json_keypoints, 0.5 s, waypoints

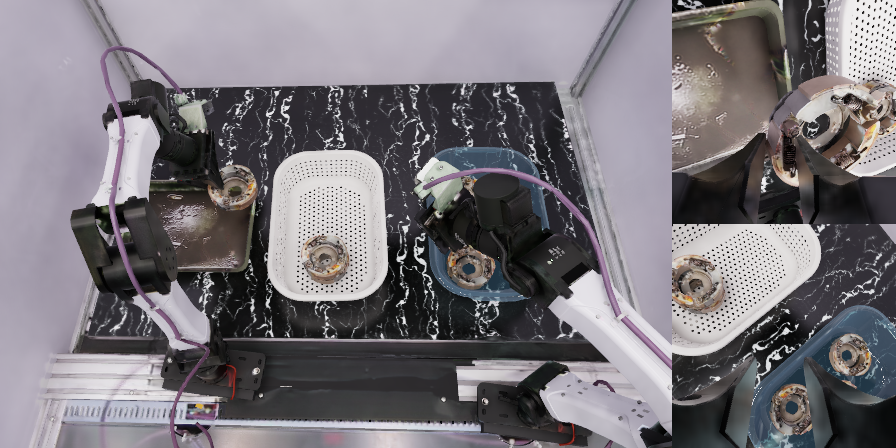R 250 -76 265, 59 64 -49, 80 -54 25, 41. L 333 352 171, 33 -31 -89, -2 -95 32, 26. Camera -161 -2 973, 47 10 -88, 13 -99 -4
{"right": {"points": [178.9, -153.2, 324.5, 225.3, -59.8, 257.9, 273.9, -92.8, 273.1]}, "left": {"points": [293.4, 388.9, 277.6, 332.7, 329.8, 178.2, 333.5, 373.4, 163.3]}}

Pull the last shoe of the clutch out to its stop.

{"right": {"points": [179.2, -153.6, 324.9, 227.2, -61.1, 258.1, 275.1, -95.1, 272.9]}, "left": {"points": [296.4, 432.2, 218.2, 339.2, 388.8, 114.3, 337.5, 407.6, 107.7]}}
